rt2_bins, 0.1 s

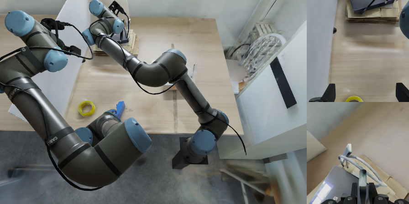R 803 183 271, 60 -27 -75, -65 -71 -26, 19. L 368 367 415, 46 1 -89, 0 -100 -1, 87. Camera -200 -49 1006, 47 0 -88, 2 -100 1

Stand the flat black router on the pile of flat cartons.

0 128 128 130 128 128 128 156 128 128 128 128 128 128 1
